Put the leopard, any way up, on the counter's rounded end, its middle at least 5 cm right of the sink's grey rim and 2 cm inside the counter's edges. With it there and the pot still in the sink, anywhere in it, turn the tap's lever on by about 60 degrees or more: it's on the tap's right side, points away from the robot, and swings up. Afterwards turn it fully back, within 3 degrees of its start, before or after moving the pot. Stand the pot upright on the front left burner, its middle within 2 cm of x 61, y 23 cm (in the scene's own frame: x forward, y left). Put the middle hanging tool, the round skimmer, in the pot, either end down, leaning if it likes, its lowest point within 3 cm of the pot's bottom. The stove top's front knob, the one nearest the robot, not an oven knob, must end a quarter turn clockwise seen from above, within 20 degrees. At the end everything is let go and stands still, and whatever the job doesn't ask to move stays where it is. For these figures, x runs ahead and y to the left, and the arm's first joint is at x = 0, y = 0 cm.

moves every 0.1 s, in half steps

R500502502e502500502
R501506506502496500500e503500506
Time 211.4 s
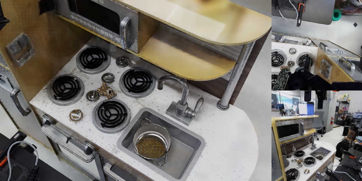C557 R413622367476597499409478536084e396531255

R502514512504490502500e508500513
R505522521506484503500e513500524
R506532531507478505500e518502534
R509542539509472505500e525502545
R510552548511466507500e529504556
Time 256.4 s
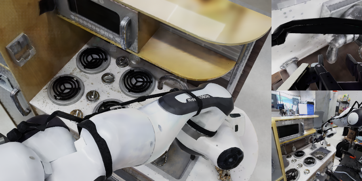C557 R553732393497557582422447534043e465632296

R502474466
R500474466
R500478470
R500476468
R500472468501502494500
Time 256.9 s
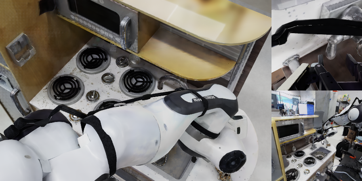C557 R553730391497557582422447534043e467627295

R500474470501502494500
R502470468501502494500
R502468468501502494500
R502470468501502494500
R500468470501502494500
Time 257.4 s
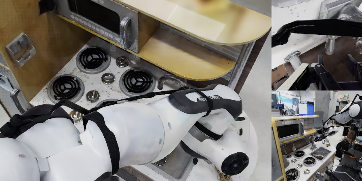C557 R554727388497558582423447535043e468622295

R498466469501500494500
R498466471503500494500
R497472473503500494500
R495476477503500494500
R495482479
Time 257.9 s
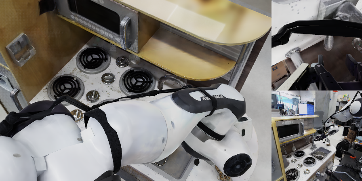C557 R554725386498558582423447535043e469618294

R494484481
R496484483503500494500
R496484483503500494500
R494488483
R488500482
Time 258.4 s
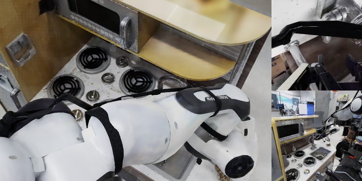C557 R556720386499555583421448534043e470615293

R482516486
R481524490
R487524494
R494516499
R502506500
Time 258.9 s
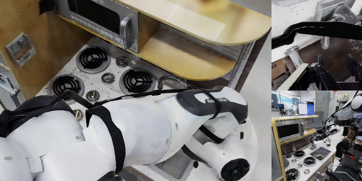C557 R553723384498557582421448534043e470612292

R506502503
R508500503
R506500503
R505500505
R505500505
R505500505
R504502502
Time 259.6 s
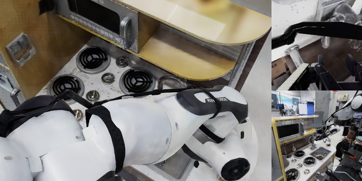C557 R553722384499557582421449534043e470612293

R502504500
R502506500
R502506500
R502506500
R502506500
R502506498
hold
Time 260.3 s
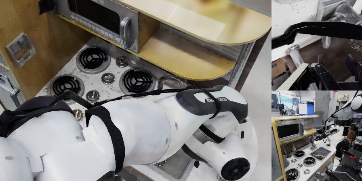C557 R553723384499557582421449534043e470613293

hold
hold
hold
hold
hold
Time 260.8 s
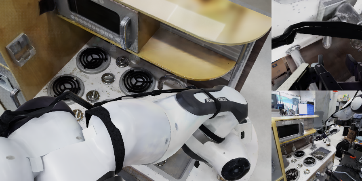C557 R554723384499557582421449535043e470614293

hold
R496502498498500500500e500494500
R491508491494500501500e500492500
R484518480488498502500e500486498
R476532465479496505500e502480498
R466542449471494506500e502472496
R458546436465494508500e503464494
R451546425461492507500e503452492
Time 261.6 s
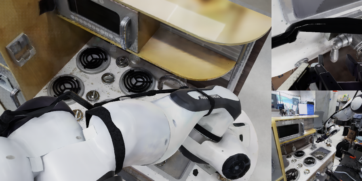C557 R551731377496568573422452541043e470613293

R446538419457492507500e503442488
R444528414455490504500e504432486
R442518414456490501500e504424484
R440506416456488499500e502418480
R437498420458486495500e503414478
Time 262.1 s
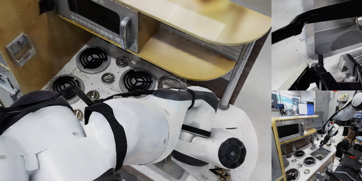C557 R546741363494587549420467549043e470608292

R437488426463484493500e501412476
R436480434465484490500e499412476
R436472446469482488500e497412475
R435466458475480487500e497414473
R431460471480480485500e495416473
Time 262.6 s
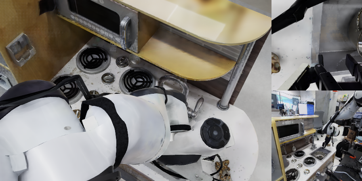C557 R540742353499596528413486547043e470600291

R430456481486478486500e493418473
R427452491490478487500e493422473
R426450497493478489500e493426473
R427450501497480490500e491430473
R429452503499480492500e493436475
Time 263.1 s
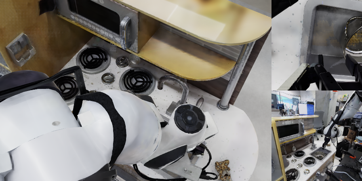C557 R532738353507597521408498538043e469593289

R435454506501482494500e493442477
R441458505502486496500e493448477
R451462502502488498500e495456479
R462468499502492500500e497462479
R470470498502492500500
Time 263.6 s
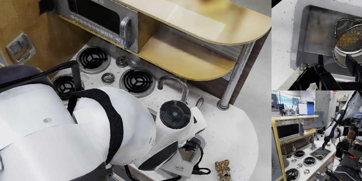C557 R527736354509597521406501533043e469589288

R474472499502494500500
R474474501504494500500
R474474501504494502500
R476478497
R482486496
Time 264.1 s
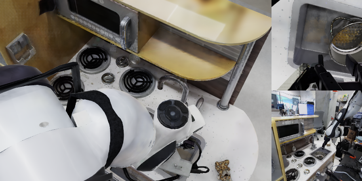C557 R525733354508597523405500532043e469587286

R489494495
R492500497
R496504501
R502504502
R504504502
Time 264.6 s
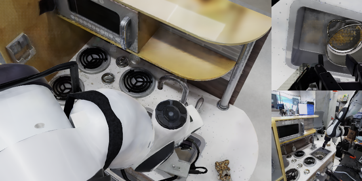C557 R523732353507597523405499531043e469585285

R506504503
R506504503
R506504503
R506504503
R506504503
R506504503
R504504502
R502506500
R502506500
R500506500
R500504500
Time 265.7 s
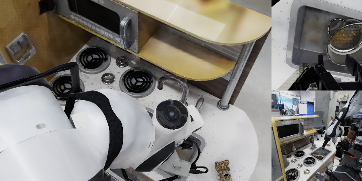C557 R524732354507597523405500531043e469585285

hold
hold
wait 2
R501524506498498500495
R504550513498496500495
R507576521498494500492
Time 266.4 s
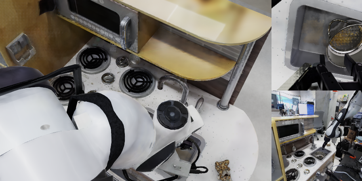C557 R524735354506597523405499530037e469588286

R511596526
R511584522
R514574520
R516564518
R516550516
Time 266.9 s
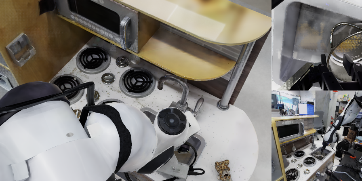C557 R524749357505597523404498528033e471601289

R514540514
R513526510
R511514505
R510506503
R506502501
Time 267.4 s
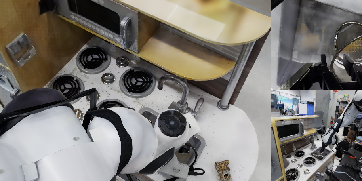C557 R525753359506597523404499528033e471606291

R504500499498498498467
R502502498500498498467
R500502498500498498470
R500502498500500498479
R500500500500500500488
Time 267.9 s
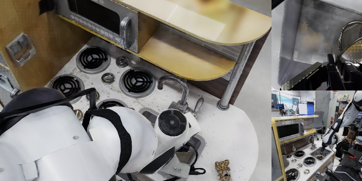C557 R526753359506597523404500527009e471606291

R500500500500500500491
R500500500500500500491
R500502500500500500491
R498502498
R498502498
R498502498
R498502498
R506496497
R513490494
R517478492
R521466491
R517450490
R509436491
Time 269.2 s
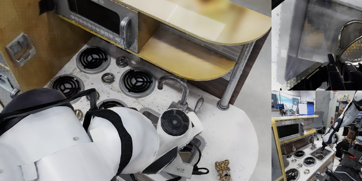C557 R529751359508597523404501528008e471605290

R501442492
R493452493
R487464492
R485472492
R485476492
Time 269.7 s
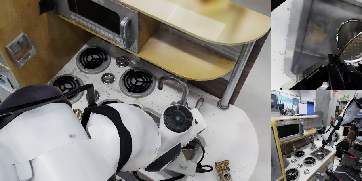C557 R530747359508597523404502528007e471602290

R485476492
R489476495
R490480499
R494486501
R496496501
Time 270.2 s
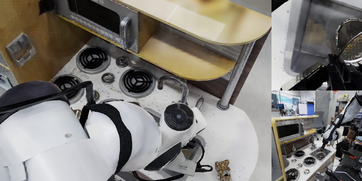C557 R528744358506597523404500528007e471598288

hold
R500506502
R502506502
R506504503
R506504503
R506504503
R506504503
R505504505
R503504504
R503504504
R503504504
R503504504
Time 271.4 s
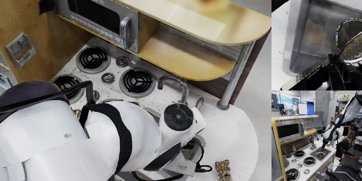C557 R528744357506597523404500527007e471598288

R503504504
R503504504
R501502504
hold
hold
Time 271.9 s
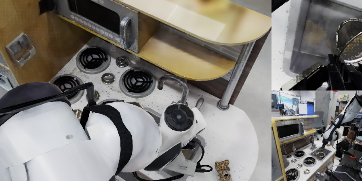C557 R528744358506597523404500527007e471598288

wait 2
R497478496
R495458493
R492426487
R485396478
R465376475498502502493
R445368475498504504493
